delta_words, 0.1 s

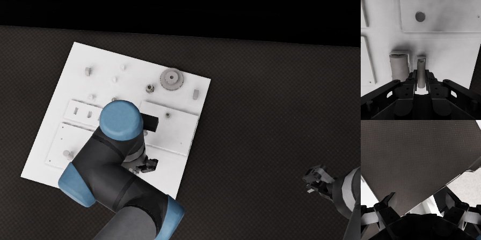R 270 801 80, 1 100 -1, 75 -1 -66, 85. L -116 1057 194, -3 99 -12, 96 0 -28, 14. Camera 1111, 0 96 28, 100 0 0

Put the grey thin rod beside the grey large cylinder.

R right 0 L left 1 down 7 near 3 tipaway 0 close 14
